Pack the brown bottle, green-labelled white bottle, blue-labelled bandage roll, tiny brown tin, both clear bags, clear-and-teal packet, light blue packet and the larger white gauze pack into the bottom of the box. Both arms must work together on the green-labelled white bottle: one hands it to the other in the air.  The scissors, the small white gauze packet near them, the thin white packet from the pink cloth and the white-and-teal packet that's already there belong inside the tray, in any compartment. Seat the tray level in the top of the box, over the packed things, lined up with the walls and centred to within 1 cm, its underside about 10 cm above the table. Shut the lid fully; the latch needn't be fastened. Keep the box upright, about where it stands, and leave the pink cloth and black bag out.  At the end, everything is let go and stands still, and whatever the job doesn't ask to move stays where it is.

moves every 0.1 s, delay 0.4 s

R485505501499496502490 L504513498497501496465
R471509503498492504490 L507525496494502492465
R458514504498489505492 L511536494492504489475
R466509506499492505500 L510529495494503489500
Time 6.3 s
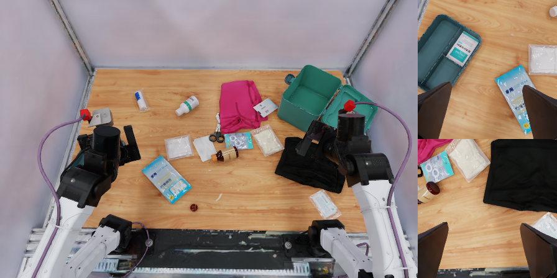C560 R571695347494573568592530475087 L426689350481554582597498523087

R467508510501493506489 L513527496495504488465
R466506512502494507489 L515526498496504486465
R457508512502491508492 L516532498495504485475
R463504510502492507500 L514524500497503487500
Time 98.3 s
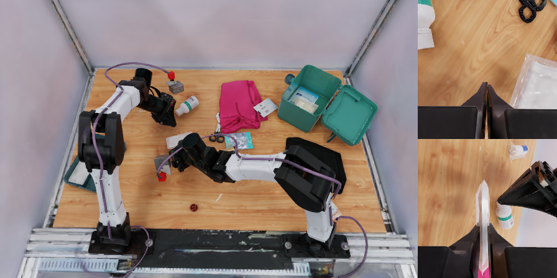C560 R468722370433551554484419556007 L464731397568572513551465421000

R497502500 L500496500
R497502500 L500496500
R497502499 L500496500
R497502499 L500497500
R498502500 L500498500
R498502501
R498502501
R497502500
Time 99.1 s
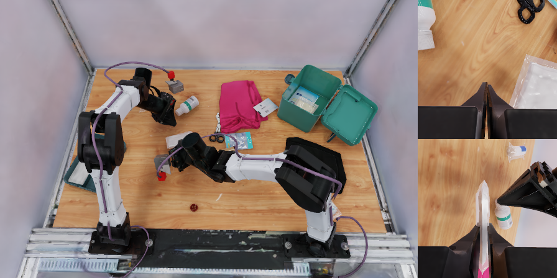C560 R468722370433551554484419556007 L464730397569572513551466421000

R511497505498507504494
R524492510497513507494
R526492511497514507494
R537490514497518508494
R542492516496521508494
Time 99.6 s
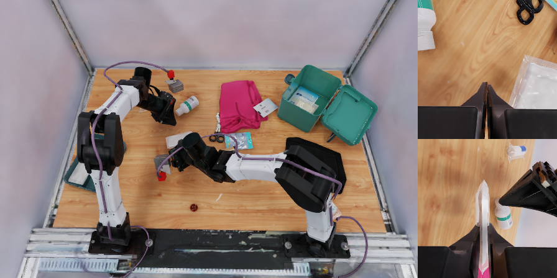C560 R468722370433551554485419557007 L465729398569571513551466421000

R538500512496518506494
R541500513495520507494
R544500513495521507494
R538503510495519505494
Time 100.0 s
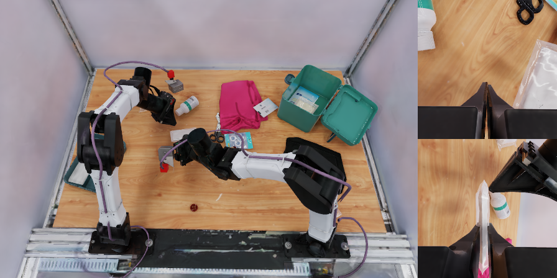C560 R474716373435547560498420560007 L464729398569571513551466421000

R542500512495520506494
R545500513494522506494
R541507509494519504494
R545507510493520504494
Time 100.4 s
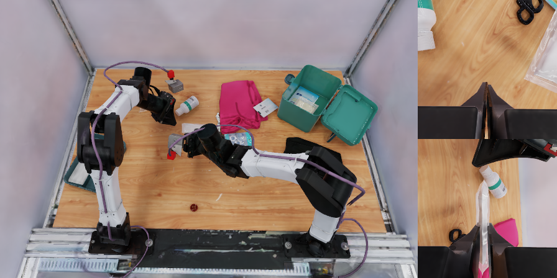C560 R485712378443543570517423562007 L464729398569571513551466421000

R547508510492521504494
R541512507492518502494
R546510508492520503494
R547508508491521504494
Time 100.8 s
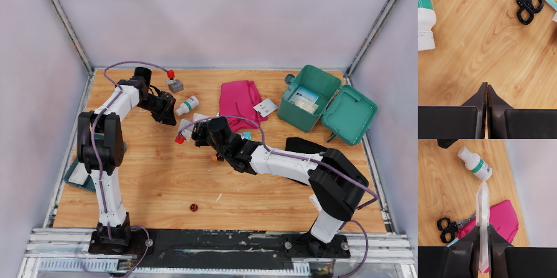C560 R493706382450540577533427560007 L464729398569571513551466421000

R540510506492518503494
R544507509492521504494
R544504510493522505494
R537504508493519504494
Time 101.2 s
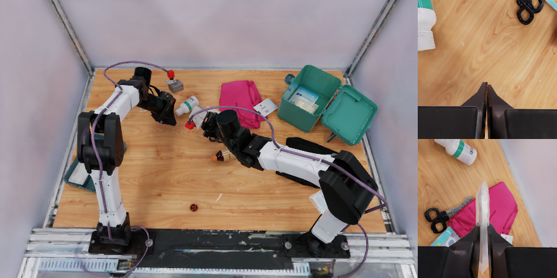C560 R503703385459540582548433556007 L464729398569571513551466421000

R541497511494520505494
R542491512495521507494
R536493509496518506494
R540492510496520506494
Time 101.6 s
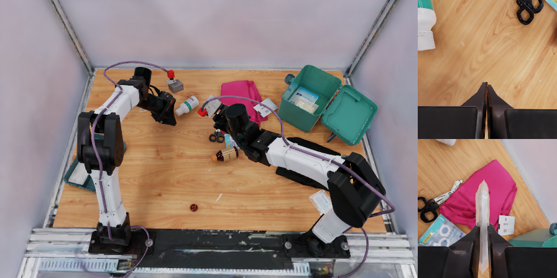C560 R514703388471543585561440551007 L464729398569571513551466421000

R541494510495521507494
R535496509495518505494
R540495511495520506494
R542494510495521507494
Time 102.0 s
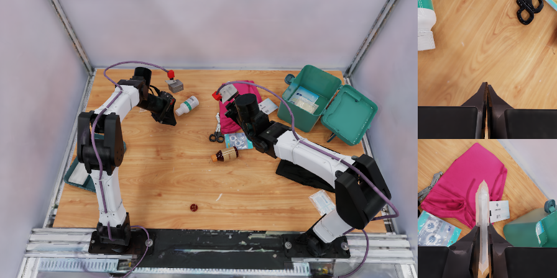C560 R526699392483544588575448541007 L464729398569571513551466421000

R535497507496518506494
R540495509496520506494
R541496508495520507494
R536497507496518506494
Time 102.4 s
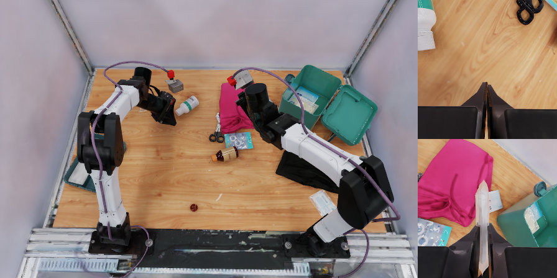C560 R534696396492546588584456530007 L464729398569571513551466421000

R540497510496520506494
R540501509494520507494
R534504508494517505494
R538505511493519506494
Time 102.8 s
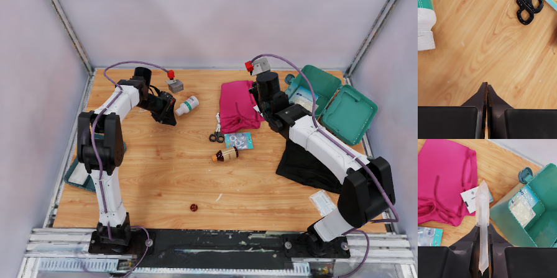C560 R546690400504547588593466514007 L464729398569571513551466421000

R539511511491520506494
R532515509491517505494
R537513510491519506494
R538512509491519507494
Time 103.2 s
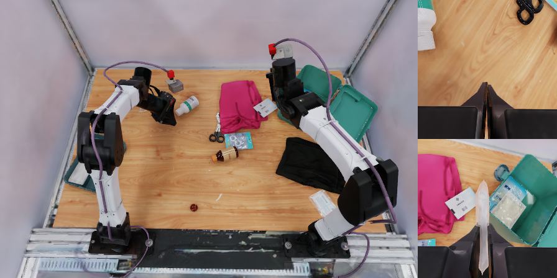C560 R555684402512547588597475500007 L464729398569571513551466421000

R532511509491517505494
R536511510491518506494
R537513508490519507494
R531515507490516506494
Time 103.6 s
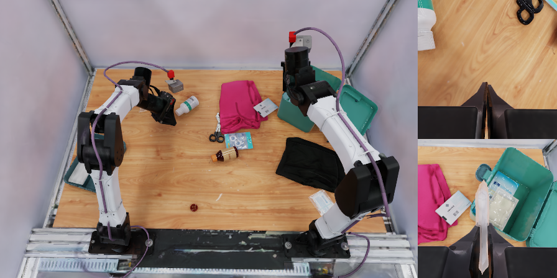C560 R565681406521550584598484485007 L464729398569571513551466421000

R536515508490518508494
R536516507489518509494
R529517506489515507494
R528527505486515507494
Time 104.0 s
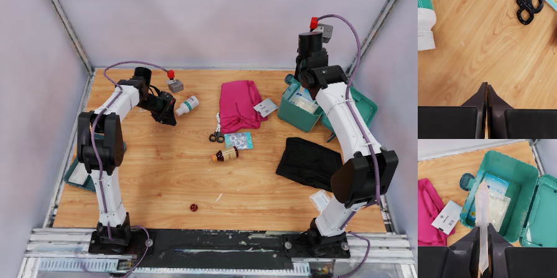C560 R576676410530553579595493469007 L464729398569571513551466421000

R523537502482514507494
R517537502483511506494
R512544499482509505494
R508547493481506503494
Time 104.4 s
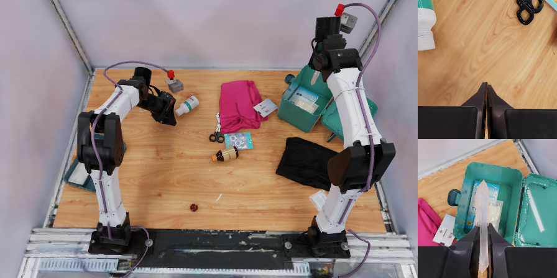C560 R587672414538557573588502453007 L464729398569571513551466421000

R504542494483505502494
R503538496485504501494
R504536496486504501494
R505535496487503501494
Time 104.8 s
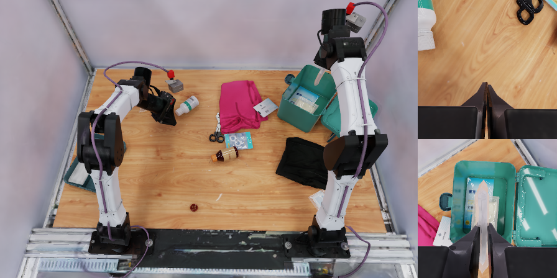C560 R591676416541565564583504444007 L464729398569571513551466421000

R505533497488503500494
R505533498488503500494
R504530499489502500494
R504528499490502499494
